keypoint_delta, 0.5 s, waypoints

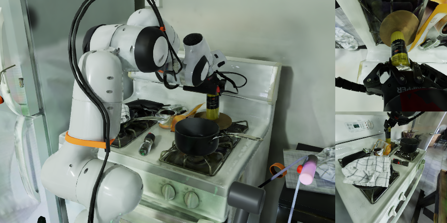R 194 478 1300, 33 77 55, -87 1 49, 56. Camera 656, 0 40 92, 100 1 0

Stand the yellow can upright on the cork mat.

R503512505462501523532498483
